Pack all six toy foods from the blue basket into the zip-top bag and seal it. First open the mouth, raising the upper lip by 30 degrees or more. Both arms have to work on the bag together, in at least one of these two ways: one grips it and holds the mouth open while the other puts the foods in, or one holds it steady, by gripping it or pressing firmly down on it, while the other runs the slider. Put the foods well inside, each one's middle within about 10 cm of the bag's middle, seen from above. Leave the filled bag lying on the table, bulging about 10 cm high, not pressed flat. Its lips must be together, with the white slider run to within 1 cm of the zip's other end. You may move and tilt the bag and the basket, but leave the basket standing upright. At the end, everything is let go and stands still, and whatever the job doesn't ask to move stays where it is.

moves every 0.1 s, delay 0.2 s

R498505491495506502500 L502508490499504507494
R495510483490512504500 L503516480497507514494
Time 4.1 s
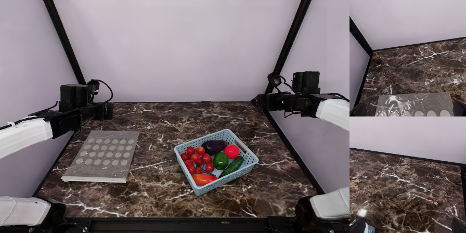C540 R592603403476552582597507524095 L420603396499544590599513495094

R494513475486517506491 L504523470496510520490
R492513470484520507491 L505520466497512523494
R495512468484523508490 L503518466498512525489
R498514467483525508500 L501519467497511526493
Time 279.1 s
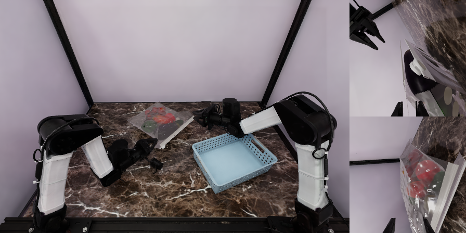C540 R521630413420524556519597486029 L476641381565514575458588521013

L485487490472493490506
L483500489467493491509
L483510489464493493506
L483513493463492493508
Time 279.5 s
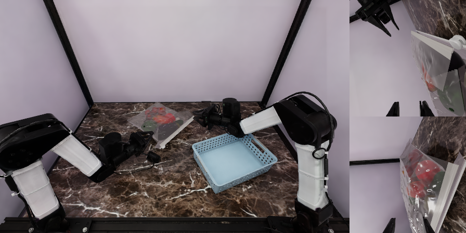C540 R521630413420524556519597486029 L473628379563515576469595508023

L485509498464492492505
R499498497504497494500 L487504503466489491508
R497497493508494487500 L486504506466487490506
R496495490511491481494 L487504507467486490508
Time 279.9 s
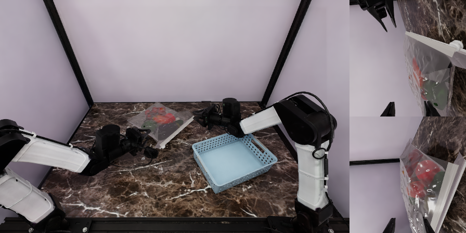C540 R521631413420525555521597487029 L470625379559531574479595477034

R496488489514489478494 L487504509467485490505
R493478489517488478492 L486501511468484490508
R491471489520487478500 L487499512469484490506
R489474487520487477494 L488500512469483489508
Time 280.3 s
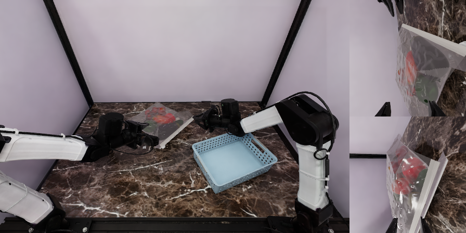C540 R522635411422536551538592493023 L469623384554542573490589456042

R490479486519487476500 L488504511469484490505
R491483487518487475494 L490510511467484490508
R492484488517487475500 L490513510467485490505
R491484489517487475494 L492513509467485489508
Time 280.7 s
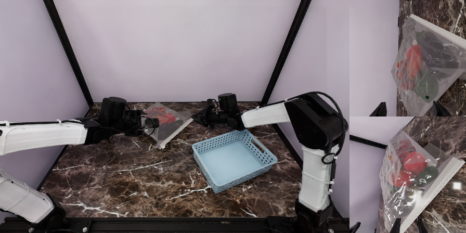C540 R519632407425546548558580514016 L467617391547553571509577436053

R490484488518487476500 L493512508467485489505
R489485487517486477500 L494513509468484489506
R489485487517484477500 L495513511469482489500
R488485489516483478500 L495516512470481490500
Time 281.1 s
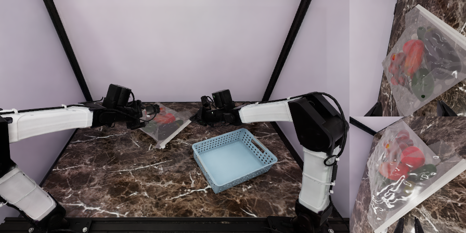C540 R516632404431557545572563530011 L467616399543564564526559424061

R486486490516482479500 L496517513471480490500
R485492490514481479500 L496519514471479491505
R483499488513480478500 L496520515472478491505
R482507489511480477495 L496521515472477491505
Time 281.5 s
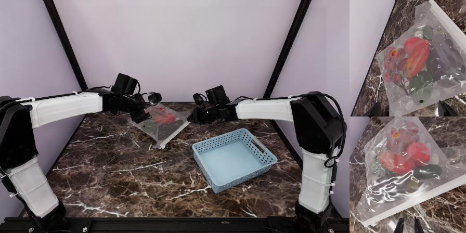C540 R513628402435562544575546547011 L468617406538571559542543420063

R482513488510480476495 L496522515472477491500
R484515488509482476500 L495521513473478492500
R487512489509484479500 L494520509475480492500
R490509490508486482500 L493518503477483493500
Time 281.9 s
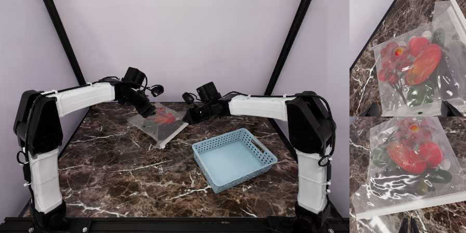C540 R506630400441571539572524566004 L470621417532579552563524426068

R494505493506490487500 L492515495481488495500
R495503495505491489496 L493512494483490496505
R494502496504492491500 L494510494484491496505
R492501496504492491500 L495509497485491496500
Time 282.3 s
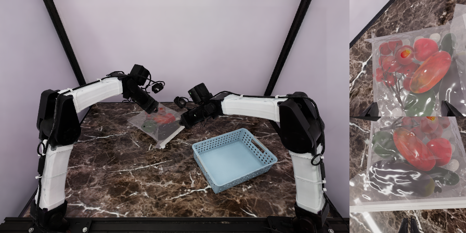C540 R504632398446575538568513572000 L470624420529584547571514431069

R491502495503492492500 L494511497485491496500
R491502494503492492500 L493513496485491497500
R492502493503493492500 L493513496485492497500
R493501494503494493500 L493511494487493497500
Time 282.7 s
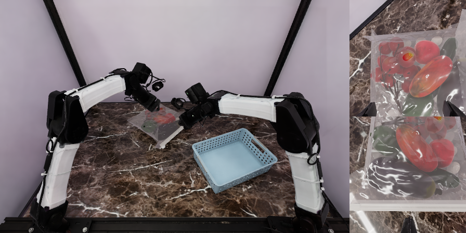C540 R502633398449578537564506577000 L471624423528586543576507436072

R494500495502495495500 L492510491488495497500
R495499496501496496500 L492508488489496498500
R497499498501497497500 L493505489491497498500
R497498498501498498500 L494505491492498498500
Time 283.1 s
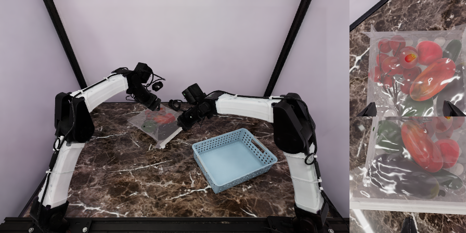C540 R502634397451579536562502579000 L471626423528587541578504438072

R497498497 L494506491492498498500
R496498497 L494505492493498499500
R496499498 L496504495495499499500
R498499499 L499502496
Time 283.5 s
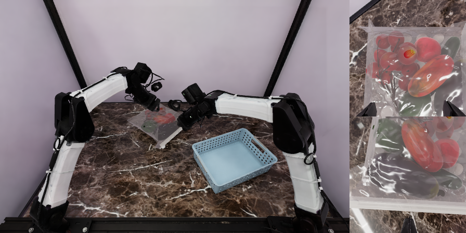C540 R501634397451579536561501579000 L470626422528589537579500439072

L501501498
hold
hold
hold
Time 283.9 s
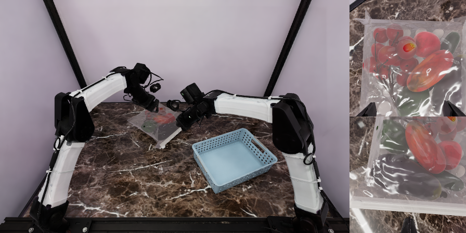C540 R501633396451580536560500580000 L469627421528590534580498440072

L502508501501501500500
L503517501501503500500
L504527501501504500500
L504531500501505500500
R497511500500502500500 L502528500503505500500
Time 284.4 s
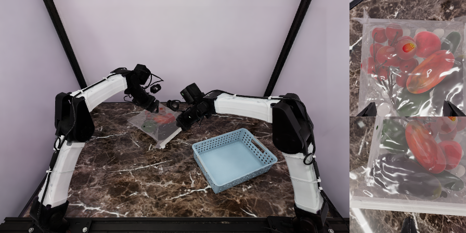C540 R501633396451580536560500580000 L469633420528591532579497439072

R493522499500503500500 L501525500505504499500
R489531499500504500500 L499526498505504499500
R486539497499505500500 L496536494503503500500
R486539498499504500500 L496535494500503501500
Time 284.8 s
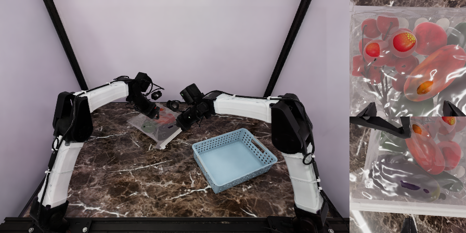C540 R500636397452579538561499580000 L469637420530589535578498438072

R487534502499504501500 L496534494498503502500
R492522503500503502500 L496534494495502503500
R493517505500503502500 L496534493495502503500
R492514505500503502500 L495534492494502504500
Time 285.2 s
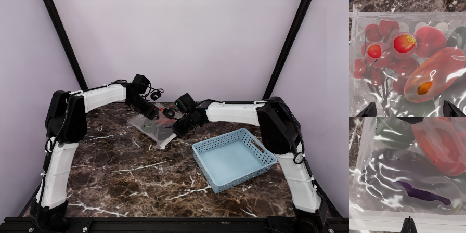C540 R496646397454580537562499579000 L470638421532586539578499437072

R492515505500503502500 L495534492494502504500
R493513504500502502500 L495534491493502504500
R493513504 L494534490493502504500
R492515505 L494534489493502504500
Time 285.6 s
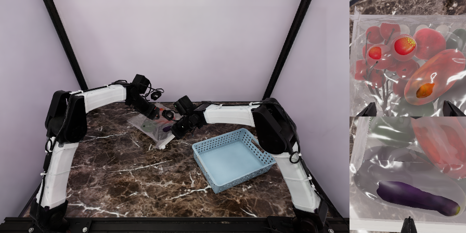C540 R495648398453580538562499578000 L470638422533586540578500438072

R491518506 L494534489493502504500
R490520506 L495534488492502505500
R490522506 L495534486492503505500
R492522505 L495534484491503506500
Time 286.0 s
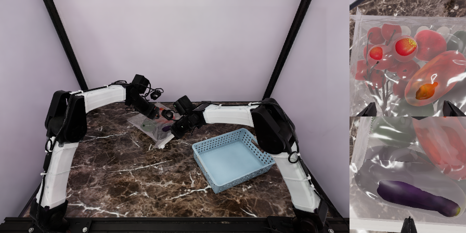C540 R494648399453580538562499578000 L470638423533584542578500438072

R493522504 L495533483490502506500
R495522502 L495533481490502506500
R495522502 L494533481490502506500
R495522502 L494533482490502506500
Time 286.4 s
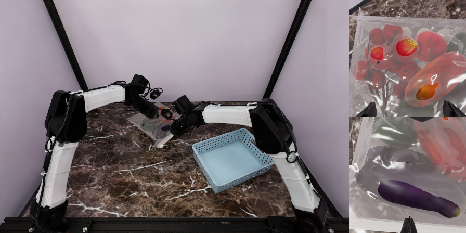C540 R493648400453579538562499578000 L469638424534584543578500438072

R495522502 L494533481490502506500
R495522502 L494533481490502506500
R495522502 L494533481490502506500
R495522502 L494533481490502506500
R495522502 L494533481490502506500
R495522502 L494533481490502506500
R501511497 L494533481490502506500
R508499491 L495533481490502506500
R511492482499502500514 L495533481490502506500
R514484474498502500507 L494533481490502506500
R508484462498502500520 L494533481490502506500
R497480456500502502511 L494533481490502506500
R490481455501502503511 L494533481490502506500
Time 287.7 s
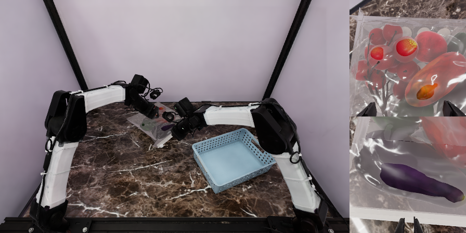C540 R496649393455582537562499578015 L469638424534584543578500438072

R490485467501502504500 L494533481490502506500
R492488476502503504518 L494533481490502506500
R497489483502505504517 L494533481490502506500
R498487484502505504511 L494533481490502506500
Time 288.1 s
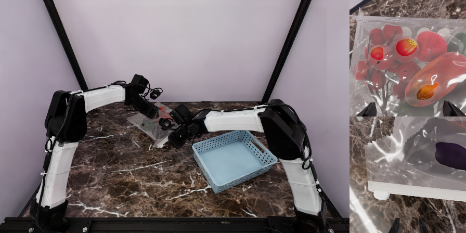C540 R492648382454582535560499580026 L469638424534584543578500438072

R496484483502504505500 L494533481490502506500
R494483485502503505500 L495533481490502506500
R496483488502503505500 L495533481490502506500
R498485491502503505500 L494533481490502506500
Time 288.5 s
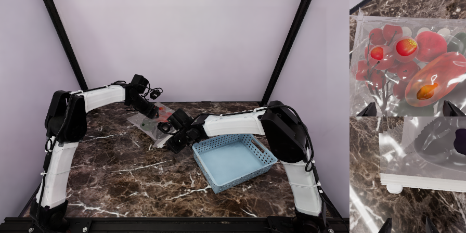C540 R491649377456582536561499579037 L469638424534584543578500438072

R499486490502503504500 L494533481490502506500
R499486490502503504500 L494533481490502506500
R498485490502503504500 L494533481490502506500
R499485492502503505500 L494533481490502506500
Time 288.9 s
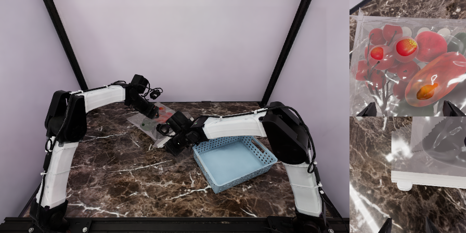C540 R491649374456582536562499579037 L469638424534584543578500438072

R500485496502503505500 L494533481490502506500
R501485498502503504500 L494533481490502506500
R501485499502502504500 L494533481490502506500
R501485499502502504500 L494533481490502506500
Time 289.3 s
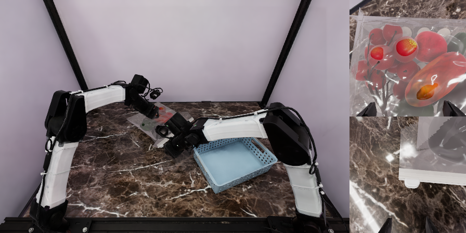C540 R490649373456582536562499578037 L469638424534584543578500438072

R500485499501502504500 L495533481490502506500
R500486499501502504500 L494533481490502506500
R499490499501501503500 L494533481490502506500
R500497499 L494533481490502506500
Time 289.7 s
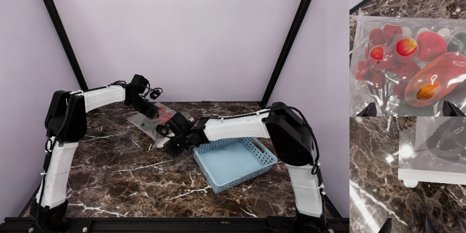C540 R490646373454580538563499578037 L469638424534584543578500438072

R501503498 L494533481490502506500
R501505499 L494533481490502506500
R501505499 L494533481490502506500
R500504500 L495533481490502506500
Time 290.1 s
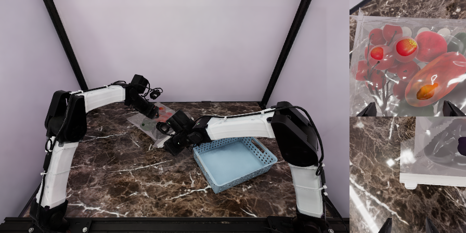C540 R490644373453579539563500577037 L469638424534584543578500438072

R500503500 L495533481490502506500
R500503500 L494533481490502506500
R500503500 L494533481490502506500
R500503500 L494533481490502506500
R500503500 L494533481490502506500
R500503500 L494533481490502506500
R500503500 L494533481490502506500
R500503500 L494533481490502506500
R500503500 L494533481490502506500
R500503500 L494533481490502506500
R500503500 L494533481490502506500
R500502500 L494533481490502506500
R492504507500502500500 L495533481490502506500
R484505515500503500500 L495533481490502506500
R475504522500504500500 L494533481490502506500
R471499526500506501500 L494533481490502506500
R480500520500505501500 L494533481490502506500
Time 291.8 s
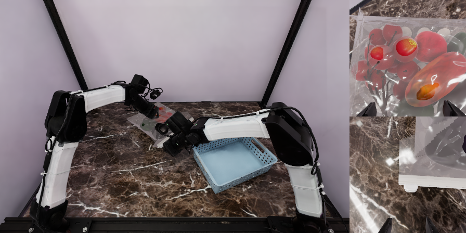C540 R487648375454580539564499577037 L469638424534584543578500438072

R490504513500504500500 L494533481490502506500
R499512506499503499500 L494533481490502506500
R500515504 L494533481490502506500
R499509504499502501474 L494533481490502506500
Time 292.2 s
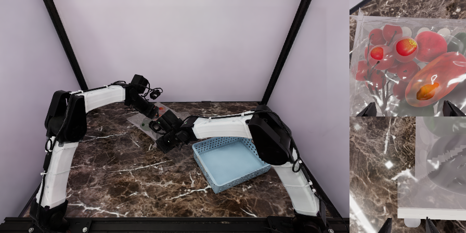C540 R481650380455580540566499575037 L469638424534584543578500438072

R499505504500502501474 L494533481490502506500
R498505503499501501482 L494533481490502506500
R498505502 L494533480490502507500
R498506502 L494533480489502507500
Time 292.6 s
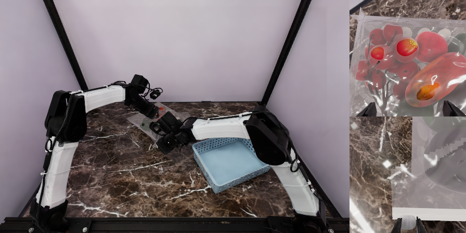C540 R482651380456580542567498574016 L469638424534584543578500438072

R498505502 L494533481489502507500
R498505502499501501506 L493533481490502507500
R498505502 L493533481490502507500
R503505507 L494533481490502507500
R507505511 L493533481489502507500
R514505519 L493533481489502507500
R520505525 L493533481490502507500
R527505532 L494533481489502507500
R533505538 L494533480489502507500
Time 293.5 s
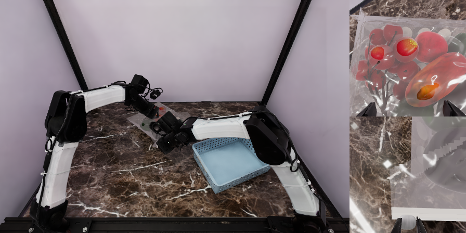C540 R482651381455580540567500575016 L469638424534584543578500438072

R540505544 L493533479489502507500
R546505550502504498500 L494532479489502507500
R551505554503506497500 L494533477488502507500
R554505555503508496500 L493533476488502507500
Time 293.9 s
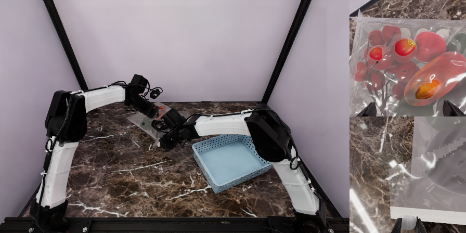C540 R484651385449579535561505579016 L469638426535583544578500438072

R555505554503509495500 L493533476488502508500
R556506553503510495500 L492532476488502508500
R555506551502510495500 L491532476488501508500
R550505543501508495500 L491532476488501508500
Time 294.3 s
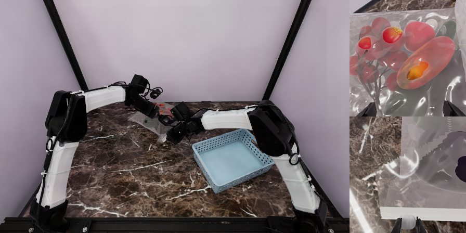C540 R495651399449577538563503578016 L470638426536582544578500437072

R543505532499504495500 L491532476488501508500
R539505527498502494500 L491531476488501508500
R540505526497501494500 L491532476488501508500
R541505526497501494500 L491531476488501508500
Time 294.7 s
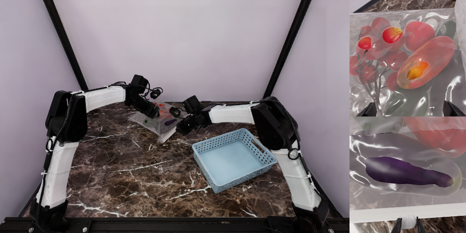C540 R503651409450576542566502575016 L470638426536582544578500437072

R541505525497501494500 L491531476488501508500
R539505521496501494500 L491531476488501508500
R535505515496500494500 L491531476488501508500
R532505511496500494500 L491531476488501508500
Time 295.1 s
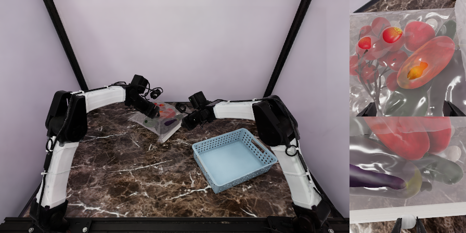C540 R510651418450575543567502574016 L470638426536582544578500437072

R529505508496500494500 L491531477488501508500
R526505506496499493500 L490531477488500508500
R524505503496499493500 L490531477488500508500
R523505502496499494500 L490531477488500508500
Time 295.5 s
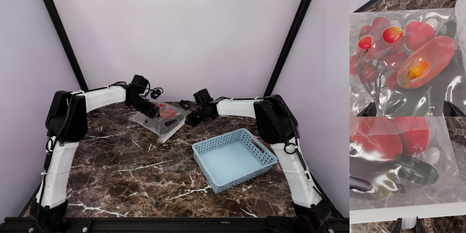C540 R514651423451575544568501574016 L470638425536582544577500437072

R523505502496499494500 L490531477488500508500
R524505502495499494500 L490531477488500508500
R525506504495499494500 L490531477488500508500
R523506502495499494500 L490531477488500508500
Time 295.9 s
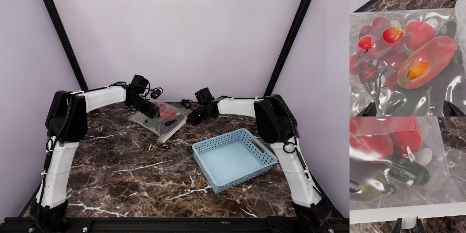C540 R516651425451575544568501574016 L470638425536582544577500437072

R521506499495499494500 L490531477488500508500
R519506496496500494500 L490531477488500508500
R518506494495500494500 L489531477488500508500
R518506494495500494500 L490531477488500508500
